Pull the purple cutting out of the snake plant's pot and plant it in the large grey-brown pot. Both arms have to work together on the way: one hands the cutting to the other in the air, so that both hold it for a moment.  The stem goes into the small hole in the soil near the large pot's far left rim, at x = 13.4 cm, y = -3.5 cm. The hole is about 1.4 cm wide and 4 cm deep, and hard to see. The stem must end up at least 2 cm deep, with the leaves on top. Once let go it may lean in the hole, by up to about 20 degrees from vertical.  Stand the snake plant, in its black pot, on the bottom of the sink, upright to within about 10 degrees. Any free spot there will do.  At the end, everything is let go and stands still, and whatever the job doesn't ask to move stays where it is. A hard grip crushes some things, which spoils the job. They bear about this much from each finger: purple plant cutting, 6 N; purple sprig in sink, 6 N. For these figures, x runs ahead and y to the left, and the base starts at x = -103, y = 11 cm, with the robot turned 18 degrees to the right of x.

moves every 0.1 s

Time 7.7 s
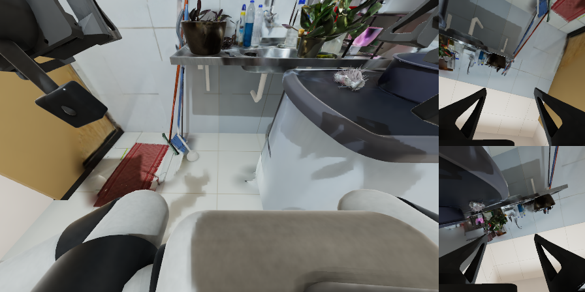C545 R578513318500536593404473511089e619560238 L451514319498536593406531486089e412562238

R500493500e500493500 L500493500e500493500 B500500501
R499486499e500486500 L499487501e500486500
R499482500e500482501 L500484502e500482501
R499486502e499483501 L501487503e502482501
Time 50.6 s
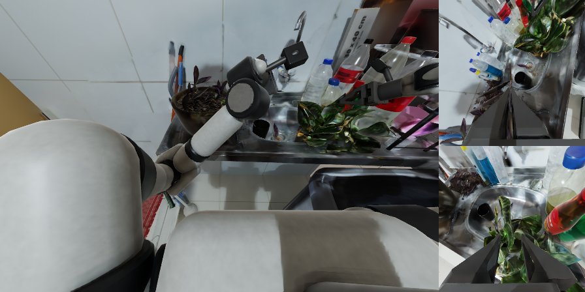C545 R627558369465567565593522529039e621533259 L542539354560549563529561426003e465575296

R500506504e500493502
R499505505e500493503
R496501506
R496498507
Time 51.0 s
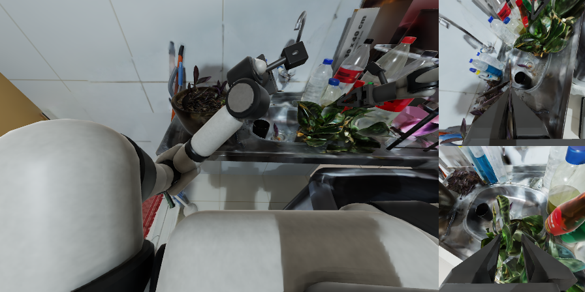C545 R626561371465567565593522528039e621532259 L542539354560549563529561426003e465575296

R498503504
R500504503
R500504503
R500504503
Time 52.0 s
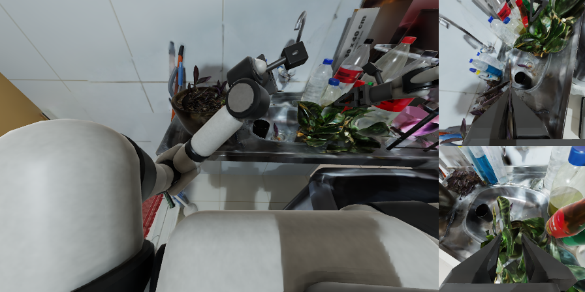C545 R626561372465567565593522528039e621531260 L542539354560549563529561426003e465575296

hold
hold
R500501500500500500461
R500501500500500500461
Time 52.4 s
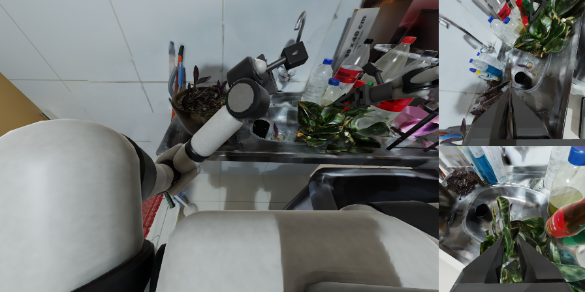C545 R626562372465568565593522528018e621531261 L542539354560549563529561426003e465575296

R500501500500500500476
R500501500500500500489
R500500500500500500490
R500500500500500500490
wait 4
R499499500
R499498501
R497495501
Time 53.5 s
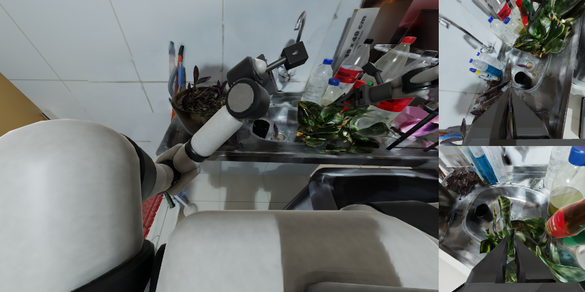C545 R625562372465568565593522528011e621531261 L542539354560549563529561426003e465575296

R495491501
R494488502
R493484503
R492482504
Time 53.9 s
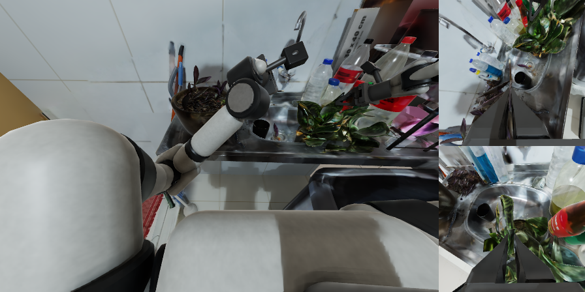C545 R624561372465569563594523527011e620530262 L542539354560549563529561426003e465575296

R492480505
R489481509
R486482512503500500490
R486486512503499500490
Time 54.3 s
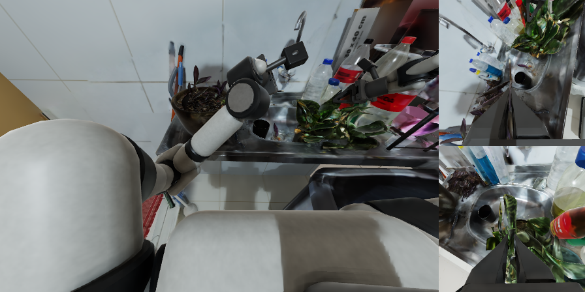C545 R620559374465570562594523526011e619528263 L542539354560549563529561426003e465575296

R489490510503499500490
R496494507504500500490
R500496506504500500490
R501499504503499500490
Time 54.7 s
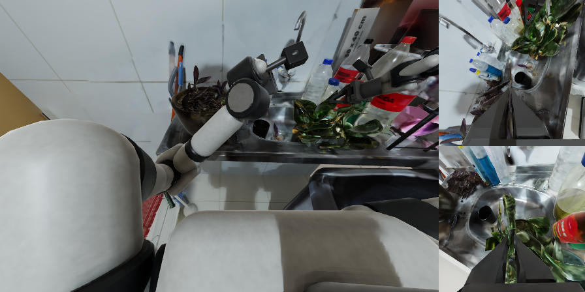C545 R619560376465570563594523527011e619528264 L542539354560549563529561426003e465575296

R501499503503499500490
R502499502
R502501502e502497498
R502503501e502497497
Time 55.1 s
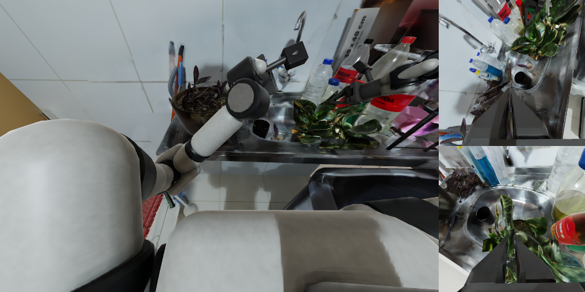C545 R621561376466568564594521527011e619528264 L542539354560549563529561426003e465575296

R500501500
R499502500
R499503500
R499502500
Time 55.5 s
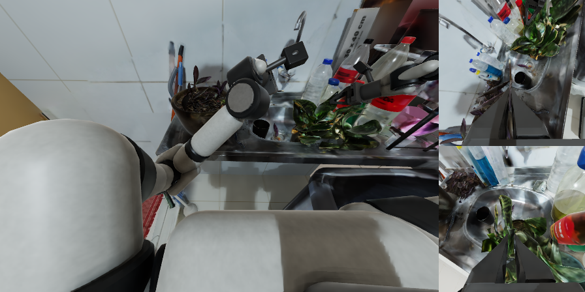C545 R621562376466568565594522527011e619528264 L542539354560549563529561426003e465575296

hold
hold
hold
hold
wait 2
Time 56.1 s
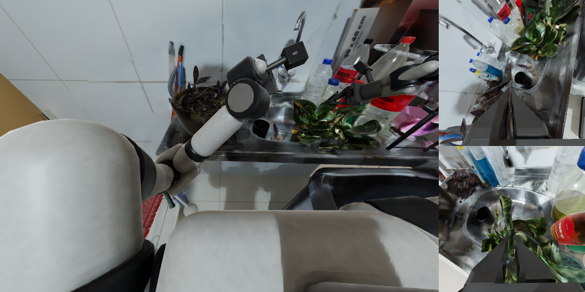C545 R621562376465568565594522528011e620528264 L542539354560549563529561426003e465575296

hold
R499501500500500500526
R499501500500500500526
R500501500500500500521
hold
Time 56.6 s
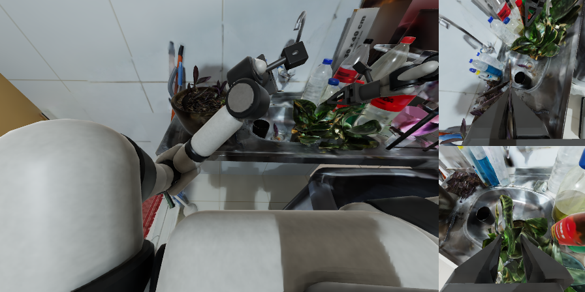C545 R620562376465568565594522528035e620528263 L542539354560549563529561426003e465575296

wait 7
R501498498
R502495495
R507489489
R507481484
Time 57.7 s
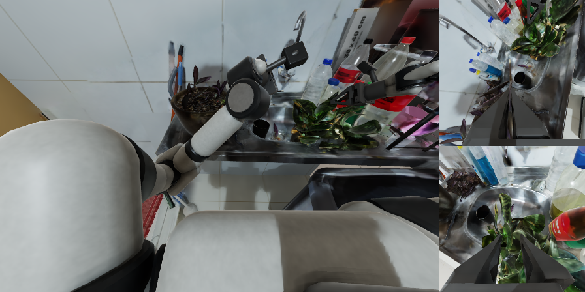C545 R623560373465568565594522527035e620529261 L542539354560549563529561426003e465575296

R509476481
R509476480501499500500
R501479482506496497500
R493480483511493494500
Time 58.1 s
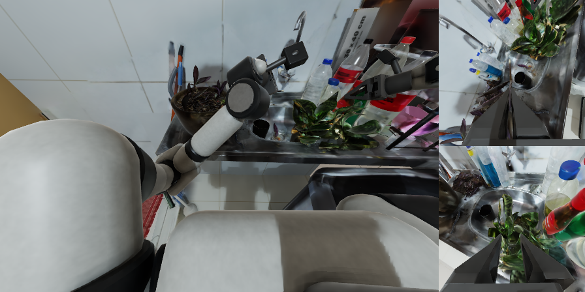C545 R625551366466566567593516532035e622533255 L542539354560549563529561426003e465575296

R483484483515488491500
R481487484518486489500
R477489485520485489500
R478492484519486489500
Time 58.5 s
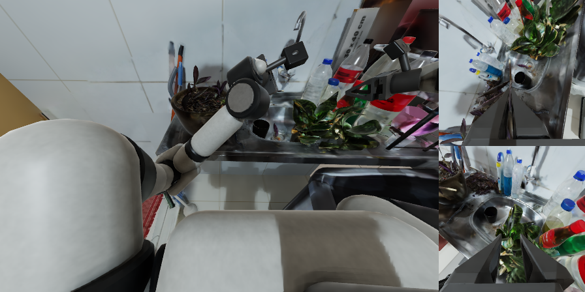C545 R616544361461553576585489551035e623545244 L542539354560549563529561426003e465575296

R478492484519486488500
R477490485520485488500
R474493487520486488500
R473497489520488487500
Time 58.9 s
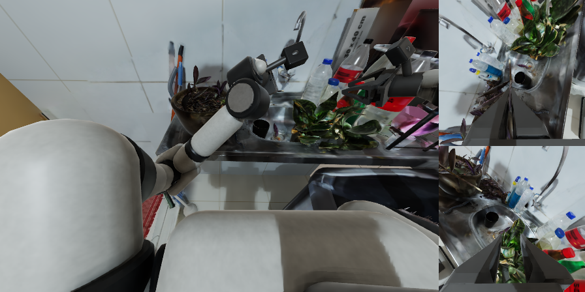C545 R605539356453537580568458560035e621555235 L542539354560549563529561426003e465575296

R467504495521491486500
R464508500522494486500
R460514503522494486500
R460515504522494485500e498511498
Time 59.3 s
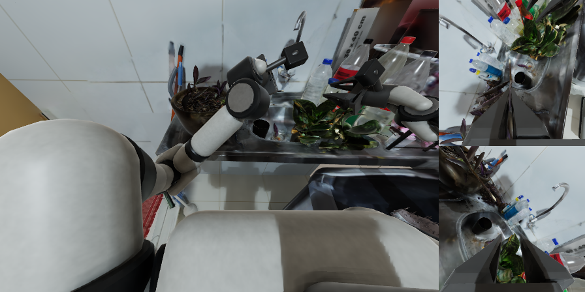C545 R590542356451521584550427547035e620559231 L542539354560549563529561426003e465575296

R459515504522494485500e500507503
R458507503524494486500
R460503503523494486500
R458513503519493486500
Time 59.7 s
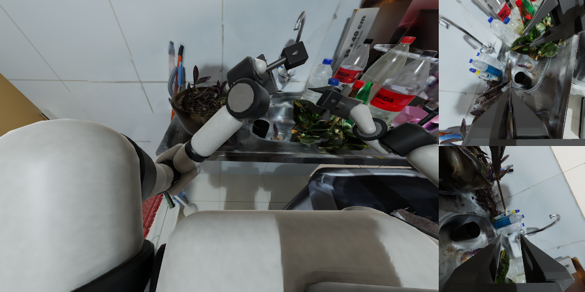C545 R575546358447504585529407522035e621559233 L542539354560549563529561426003e465575296

R470510502513495490500
R480506501508497494500
R490502501504499497500
R494503500
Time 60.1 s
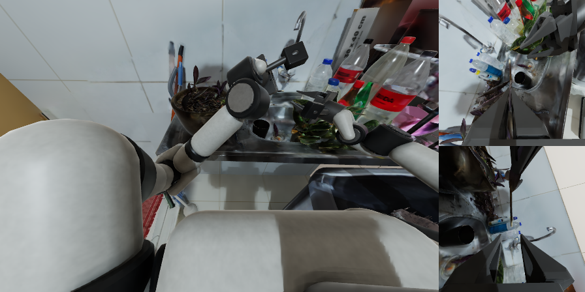C545 R568547358445499583521403513035e622555237 L542539354560549563529561426003e465575296

R498502500
R498502500
R499502500
R499502500
R498502500
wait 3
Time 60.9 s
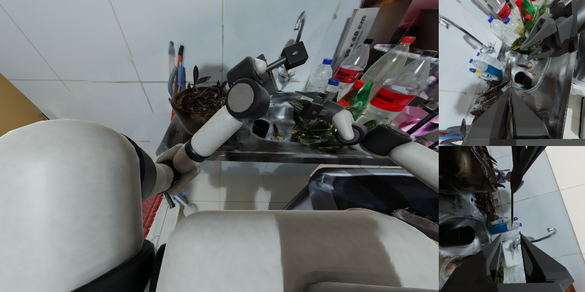C545 R568548358444500583521403514035e622555237 L542539354560549563529561426003e465575296

hold
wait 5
R499500503500499500483
R497500505501499500483
R492498512501499499491
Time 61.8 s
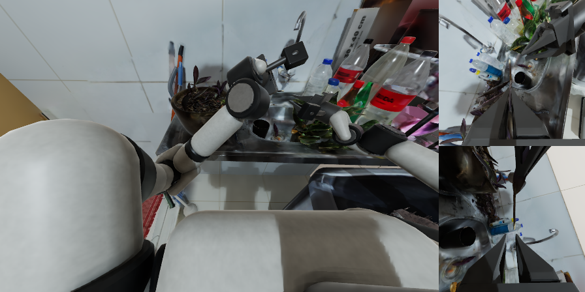C545 R566549360443500582521403514017e623553239 L542539354560549563529561426003e465575296

R489495517
R492496513
R494496511
R496498513501500501500
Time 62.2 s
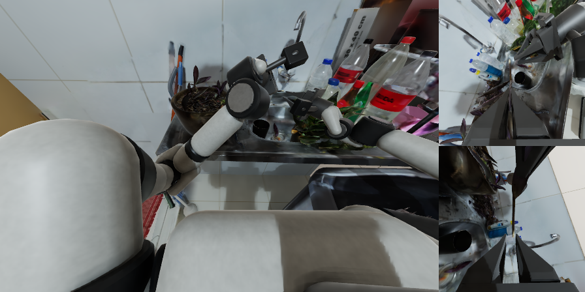C545 R562548364442499582519403513017e624547246 L542539354560549563529561426003e465575296

R494499513
R495497508
R497498506
R500498508
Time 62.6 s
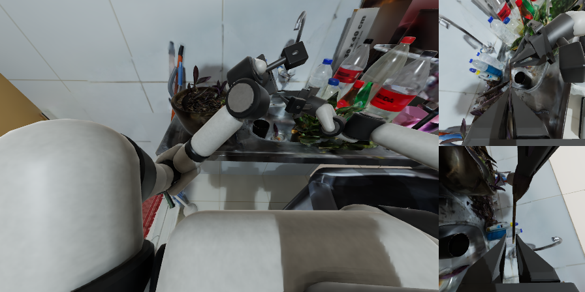C545 R560548367442499581519403513017e624541251 L542539354560549563529561426003e465575296

R498498508
R497498508
R499499506
R501499505
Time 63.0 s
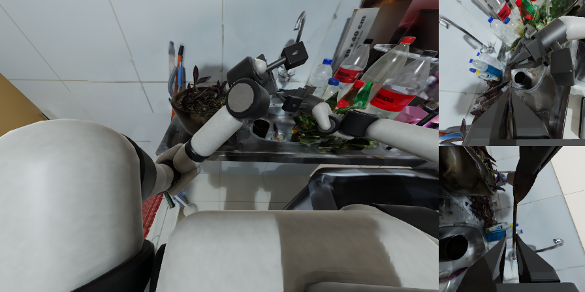C545 R558548369441499581519403513017e623538254 L542539354560549563529561426003e465575296

R501498505
R502498504
R502498503
R503498502
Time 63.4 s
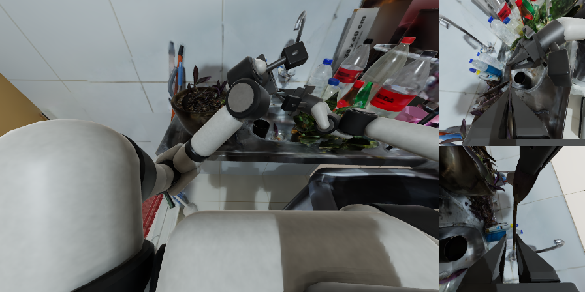C545 R558548370441499581519403513017e623537255 L542539354560549563529561426003e465575296

R503498502
R503498502
R503498502
R503499502
R502500501
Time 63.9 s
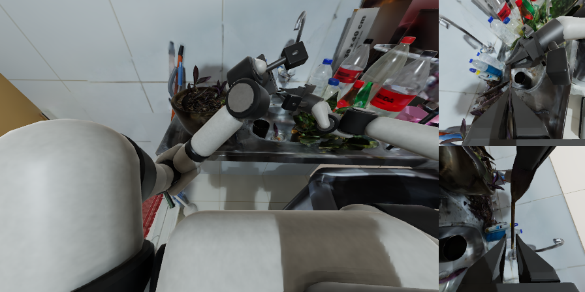C545 R558547370442499582519403512017e623537256 L542539354560549563529561426003e465575296

hold
hold
hold
R500500500500500500490
R500500500500500500490
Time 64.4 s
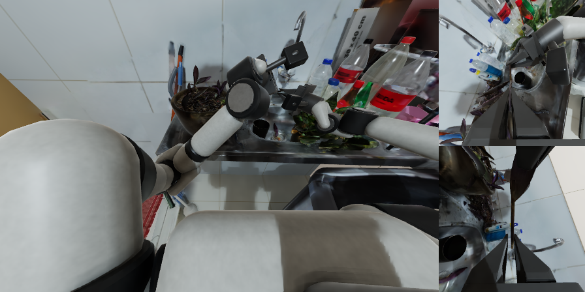C545 R558547370442499582520403512007e623537256 L542539354560549563529561426003e465575296

hold
hold
hold
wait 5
L500500500500500499517
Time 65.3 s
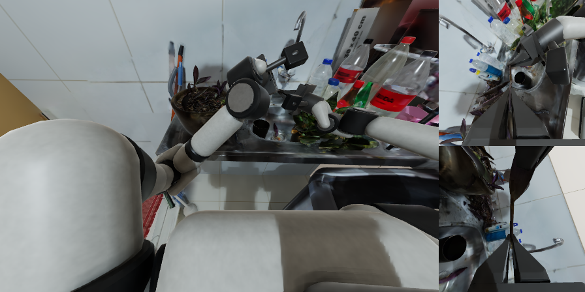C545 R558547371442499582520403512004e623537256 L542539354560549564529561426006e465575296

L500501500500500499516
L500501499500500500510
hold
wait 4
R503502502
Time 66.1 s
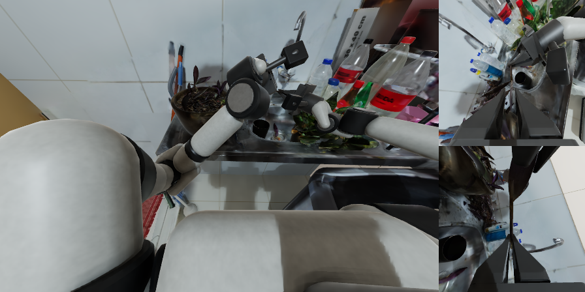C545 R559547371442499582520403512004e623537256 L542538354560548564529561426018e465575296

R505503504
R514506510 Le494494503
R517509512 Le493493503
R518509514497500503500 L500499501
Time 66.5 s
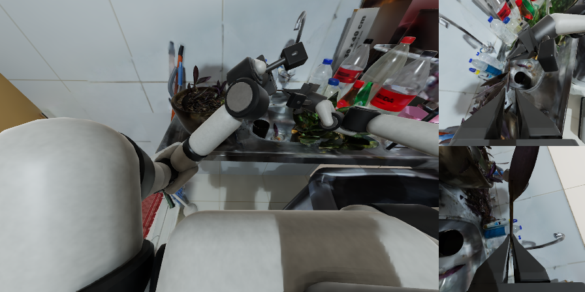C545 R565548375443499582521403513004e622536258 L542539354560549563529561426018e464573296

R513510512495499506500
R504506509490499513500
R498504506486500519500 L500500500
R492503503484499521500
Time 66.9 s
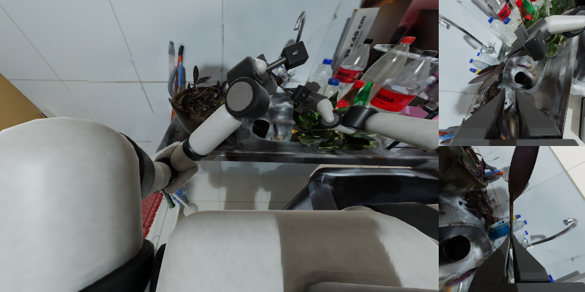C545 R568549379444498583541413526004e621534261 L542538354560549564529561426018e463573296

R491503503483499522500
R490503502483499522500 L500500502498500498500e497495503
R488502502483499522500 L501499503497499497500e499494504
R486501500483499523500 L500496511493497493500
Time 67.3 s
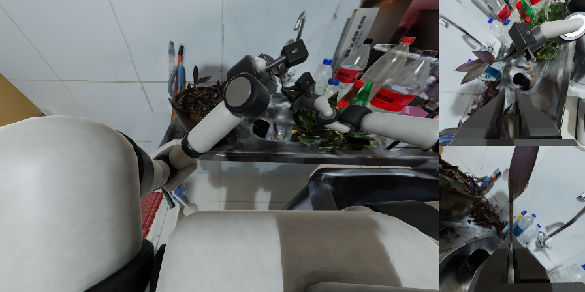C545 R565550380445500584567440543004e621532263 L542538354561549562532557424018e464571298

R483501499483498523500 L503495516488496489500
R481501497484498523500 L506494518484496486500
R480500497484499522500 L509493517484496484500
R479500496485499521500 L508490518484495483500
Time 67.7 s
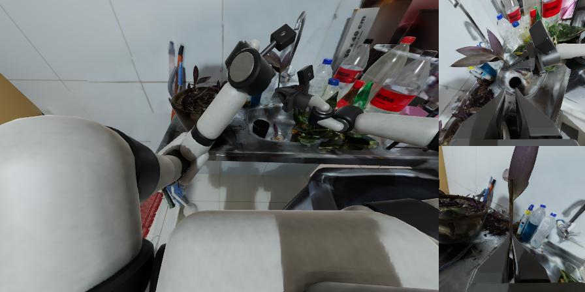C545 R559550380446500584582477553004e620530264 L543536363566549557547532418018e473570300

R481499497486499520500 L509492517483496484500e526491508
R486500497490499514500 L508492517484497485500e536495504
R490501497494498508500 L509491515486497485500
R494500498498499503500 L507494510490498489500
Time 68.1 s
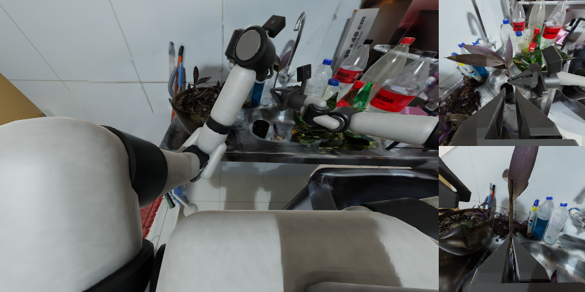C545 R554551379445501583583498555004e619529266 L546533369573547550555505416018e485568301

R497499499e497482506 L503497507493498494500
Re498486505 L501496503497499497500
L501498501
R497495499
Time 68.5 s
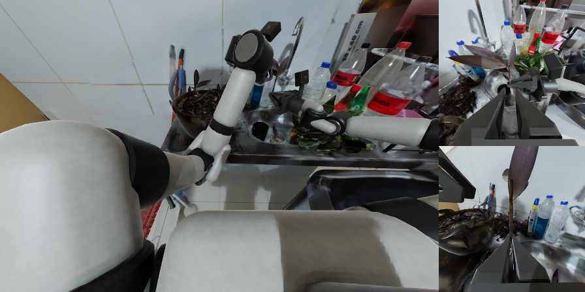C546 R553557384444501583583500556004e619531272 L545538375573546551557499418018e488572303

R498498499
hold
hold
hold
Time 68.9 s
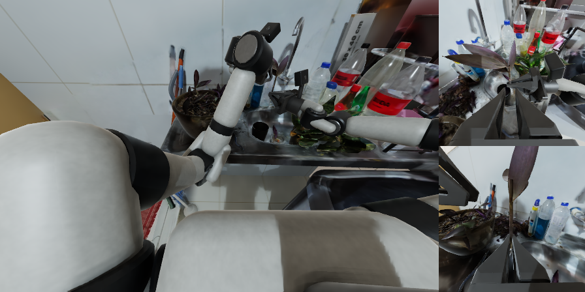C546 R552556383443501582582499557004e619531272 L545539375573546550557499418018e488573303

hold
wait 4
L501501502
L504503503499501500500
L509508507
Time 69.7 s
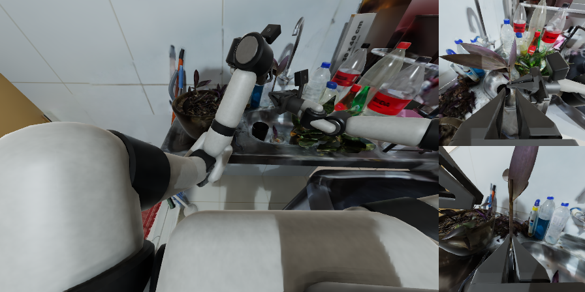C546 R552556383443501582582499557004e619531272 L546540376573547550557499418018e490573303

L512511510498502499500
L509508506498502498500e501500500
L508506505498502498500e497498502
L506506507
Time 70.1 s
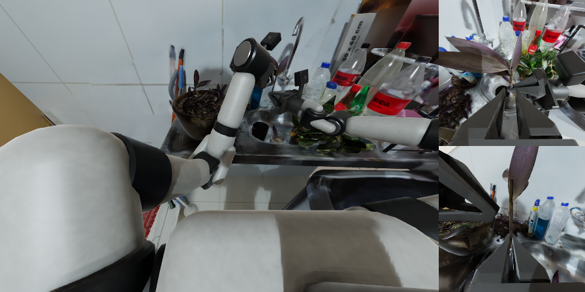C546 R552556383443501582582499557004e619531272 L549544380574547548556497417018e492574302

L509505506
L508502502
L506502501
L507502501
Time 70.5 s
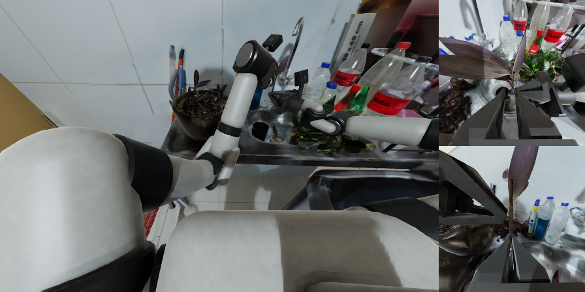C546 R552556383443501582582499557004e619531272 L551545381574547548556497417018e495574301

L507503502e500497501
L507503502e500497501
L504502502
L502500502
